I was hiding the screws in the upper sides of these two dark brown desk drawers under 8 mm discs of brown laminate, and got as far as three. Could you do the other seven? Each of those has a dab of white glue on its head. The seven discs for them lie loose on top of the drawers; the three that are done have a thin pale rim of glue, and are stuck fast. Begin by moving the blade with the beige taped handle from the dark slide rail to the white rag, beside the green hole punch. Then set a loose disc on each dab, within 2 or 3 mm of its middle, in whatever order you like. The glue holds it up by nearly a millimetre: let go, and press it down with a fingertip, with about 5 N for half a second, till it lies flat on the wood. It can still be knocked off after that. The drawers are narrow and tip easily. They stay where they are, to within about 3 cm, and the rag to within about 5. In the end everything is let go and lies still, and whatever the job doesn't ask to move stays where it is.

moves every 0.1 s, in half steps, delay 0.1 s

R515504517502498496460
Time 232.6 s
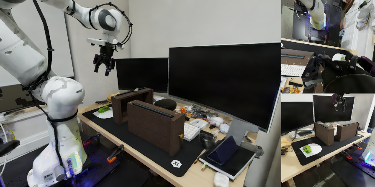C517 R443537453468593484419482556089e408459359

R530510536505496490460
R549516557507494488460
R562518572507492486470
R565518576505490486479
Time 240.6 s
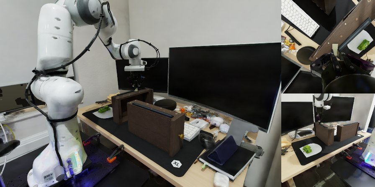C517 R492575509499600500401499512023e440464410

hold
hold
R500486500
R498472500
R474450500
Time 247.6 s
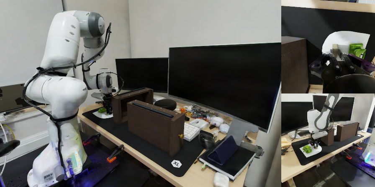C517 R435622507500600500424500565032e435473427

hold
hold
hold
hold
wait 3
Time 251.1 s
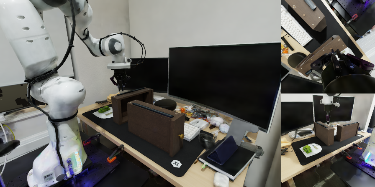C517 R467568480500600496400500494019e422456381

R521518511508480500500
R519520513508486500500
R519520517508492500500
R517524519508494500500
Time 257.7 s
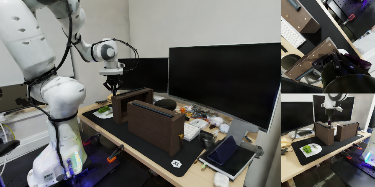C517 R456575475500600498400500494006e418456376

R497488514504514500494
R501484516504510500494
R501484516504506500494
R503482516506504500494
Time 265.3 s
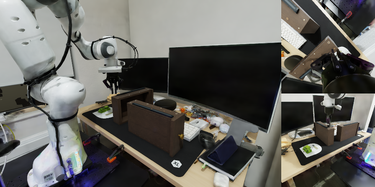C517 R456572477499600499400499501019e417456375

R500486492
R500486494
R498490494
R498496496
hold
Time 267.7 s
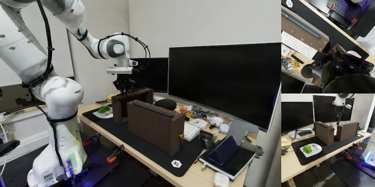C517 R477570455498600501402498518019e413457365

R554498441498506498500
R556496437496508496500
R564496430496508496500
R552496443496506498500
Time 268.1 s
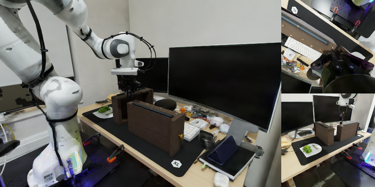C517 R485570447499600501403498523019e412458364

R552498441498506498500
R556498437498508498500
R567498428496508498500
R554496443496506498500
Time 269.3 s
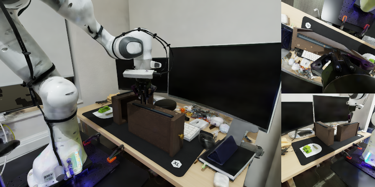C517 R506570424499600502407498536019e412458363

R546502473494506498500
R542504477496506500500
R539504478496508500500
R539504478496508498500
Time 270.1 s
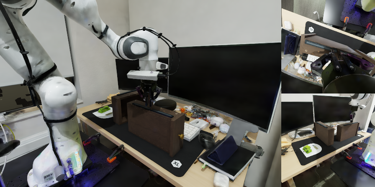C517 R511571417498600502410497544019e414457365

R526510500496518496500
R526508500496516496500
R524506501496512496500
R524504501496506496500
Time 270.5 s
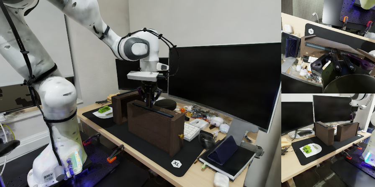C517 R512572417498600501413497549019e415457365

R524502501498506496500
R524502501498504496500
R524502501498504496500
R520502501
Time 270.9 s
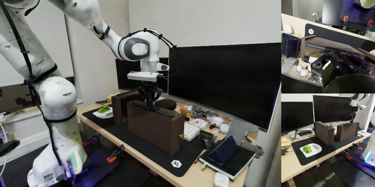C517 R513572417498600501413498550019e416457366

R514502501
R508502500
hold
hold
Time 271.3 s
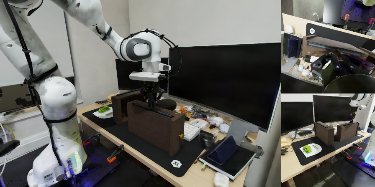C517 R515572417499600501414499551019e417456367

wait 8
R496504500
R496510500
R496516500
R496520500
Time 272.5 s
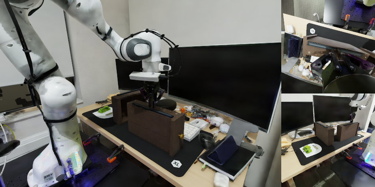C517 R515573417499600500414499551019e418456368

R496518500
R496516498
R498514498
R500512498
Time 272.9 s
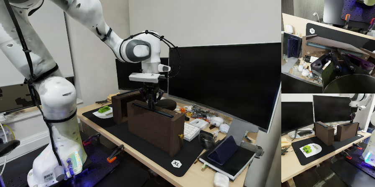C517 R515574417500600501414499551019e418456368

R500510498
R500510498
R500510500
R500508500
R500504500
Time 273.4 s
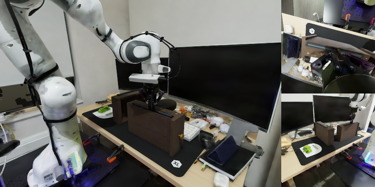C517 R515575417500600500414499551019e418456368

hold
hold
R500502500
R500504500
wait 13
R500504500500500500481
R500504500500500500481
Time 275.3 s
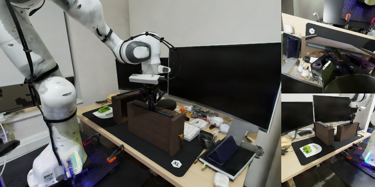C517 R515575417500600501414500551017e418456368

R496504500500500500484
R490504503498500502494
R490504503498500502494
R490504503498500502494
R490504503
R490504503
R490504503
R490504503
R488490505
R486476507
R466470530498492502494
R445464551498484502494
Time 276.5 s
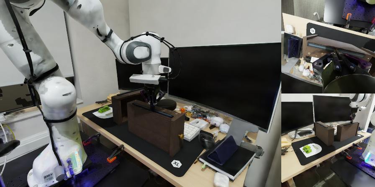C517 R516575417501600501414500551006e418456368

R445462551498484502494
R433464554500484502494
R426466556500484502494
R418468561500484502494
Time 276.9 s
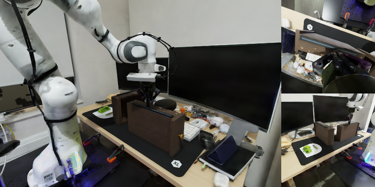C517 R510574424501600500410501543006e417456368

R431468548502488502494
R429468552502488504494
R425468553502488504494
R418470561502486504494
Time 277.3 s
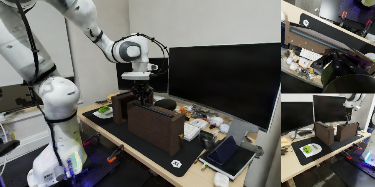C517 R502574432501600499407502536006e415457366

R433470548502490504494
R437472542502488504494
R442472536502488504494
R444472537502488504494
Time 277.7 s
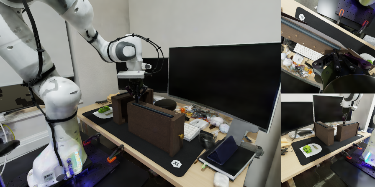C517 R495574440502600499404502529006e415457366

R448472531502490504494
R454474525502488504494
R459478519502486504494
R461480518502486504494
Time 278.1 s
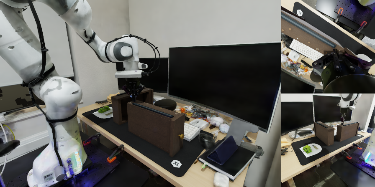C517 R491574445502600499403502523006e415457366

R465480516502486504494
R469484514502482504494
R475488512504476504494
R479488509504480504494
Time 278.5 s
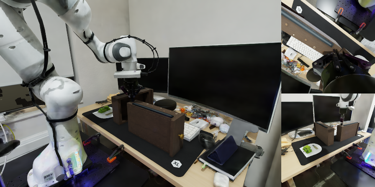C517 R488575446501600498401502516006e415457366

R483488509504478504494
R487488509504474504494
R489486509504480504494
R491486509506486502494
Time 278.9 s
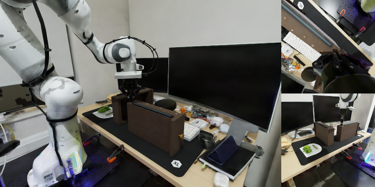C517 R486576446501600498400501506006e415457366

R491484509506492502494
R491484509506494502494
R491482509504496502494
R493482510504496502494
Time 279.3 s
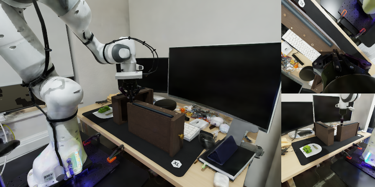C517 R486576446501600498400501502006e416457366

R494482508
R496482506
R496484504
R496490500
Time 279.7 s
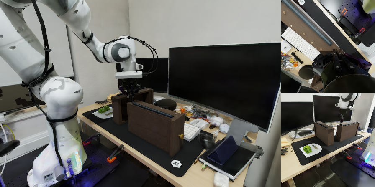C517 R486575448500600500400500501006e415457365

R496494498
R496498496
R496500496
hold
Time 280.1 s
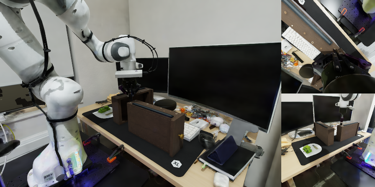C517 R486574448500600501400500501006e415457364

hold
hold
hold
hold
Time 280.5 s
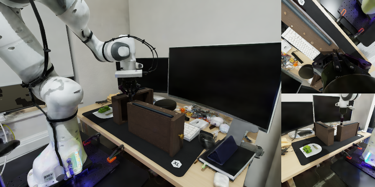C517 R485574447500600500400500500006e415457364

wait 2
R502508500
R502514500
R502518500
R502516500
R502514500
R504512502
R504510502
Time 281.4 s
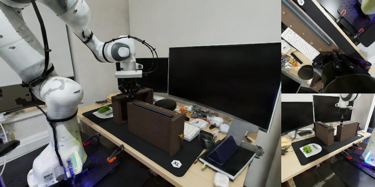C517 R485575447499600499400499500006e415457365

R504510502
R504510502
R504508502
R504506502
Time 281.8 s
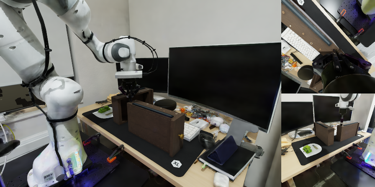C517 R485575447499600499400499500006e415457365

R502504500
hold
hold
hold
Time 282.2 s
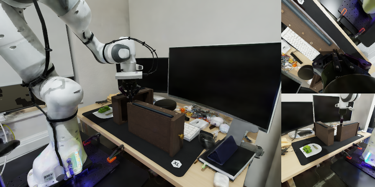C517 R485576448500600500400500500006e416457366

R500494498500502500514
R500488500500502500509
R500488500500502500508
R498488500
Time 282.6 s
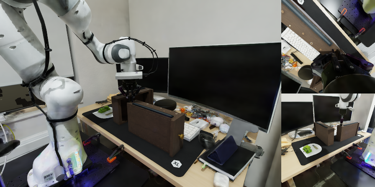C517 R485576447500600500400500501016e416457366

R498488500
R498488500
R498488500
R498488500
R498490500
R498492500
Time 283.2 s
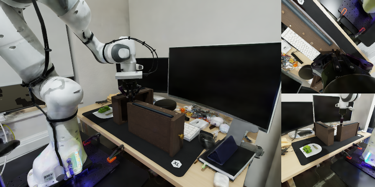C517 R486575448500600500400500501015e415457365

R496496498
R496498498
R496498498
hold
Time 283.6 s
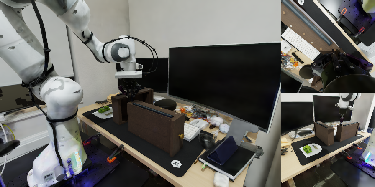C517 R485575447500600500400500502015e415457365

hold
hold
hold
hold
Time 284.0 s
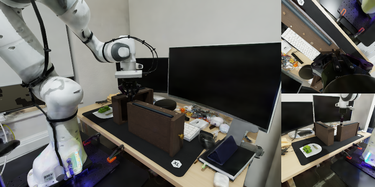C517 R485574447500600500400500502015e415457365

R500502500500500500485
R500502500500500500485
R500502500500500500489
hold
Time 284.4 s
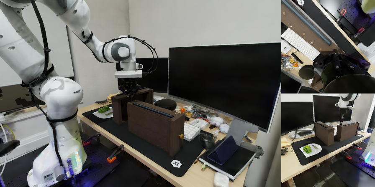C517 R485574447500600500400500502001e415457365

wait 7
R500516498
R500532496498500502500
R500532496
R504526500
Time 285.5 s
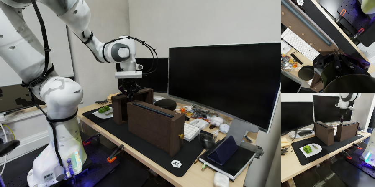C517 R485576447499600499400499501000e415457365

R504520502
R504520502
R504520502
R504520502
R504504502
R504486502
R504474502
R504462500
R502460500502498498520
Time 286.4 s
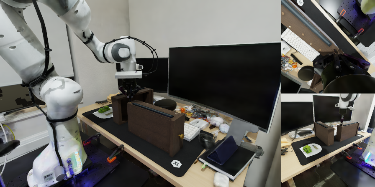C517 R485575447499600498400499502000e415457365

R502464500504498498520
R498474498504498498516
R498484498502498500507
R498490498
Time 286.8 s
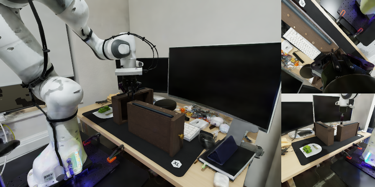C517 R486571447500600500400500502020e414457363

R498494498
R498494498
R498494498
R498494498
R500494500
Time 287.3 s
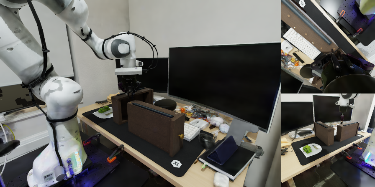C517 R485571447499600499400499502020e413458363

R500496500
hold
hold
hold
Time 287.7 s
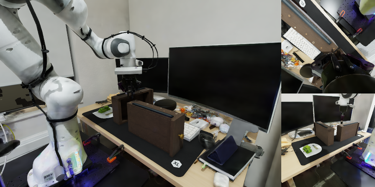C517 R485570447499600500400499501020e413458362

hold
R519500489
R537502480
R562502468
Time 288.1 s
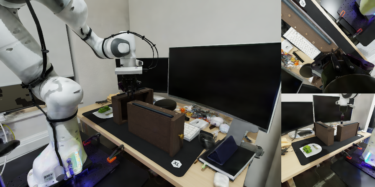C517 R486570447499600500400499501020e413458362

R581504457
R583506457
R589508455
R595510454494500496500
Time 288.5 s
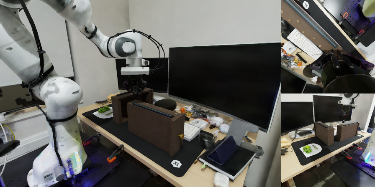C517 R494569441497600503400497501020e415458363

R595512454492500496500
R591512458492498494500
R582512463492498494500
R572512470494498494500
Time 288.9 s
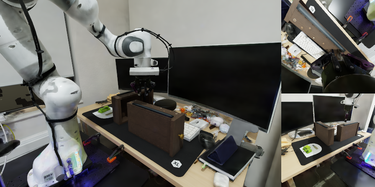C517 R505569435497600503400497502020e418457365

R560512476494498494500
R551516479494498494500
R545518483494498494500
R543520485494498494500
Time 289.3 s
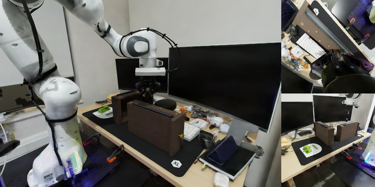C517 R511569432497600502400497502020e421456368

R541520486494498494500
R539524490494498494500
R535528492497500492500
R530524494497500492500
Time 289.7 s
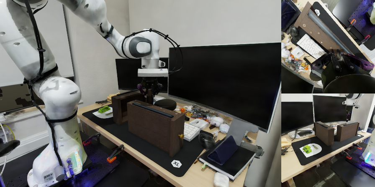C517 R513570431496600502400496501020e423456369

R526522494497500492500
R524520495497498492500
R522518495497498492500
R522516495497498492500
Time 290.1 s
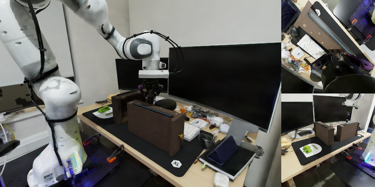C517 R514572431496600501400496502020e424456370

R522516495497498492500
R522514495497498492500
R520514495497500492500
R520512495498500492500
R516512495498500494500
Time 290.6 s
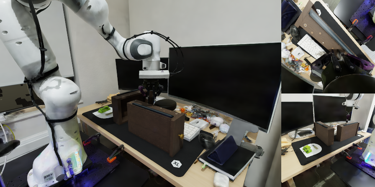C517 R515573431498600501400498501020e424456371

R510510495
R504506496
hold
hold
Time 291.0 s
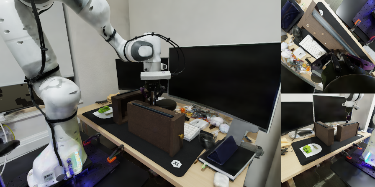C517 R517574430500600500400500501020e425456372

R496498500
R496498500
R496498500
R496498500
R498496500
R498496500
R498496500
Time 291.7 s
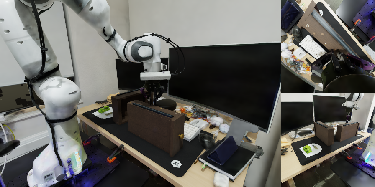C517 R517574430500600500400500501020e425456372

hold
hold
hold
hold
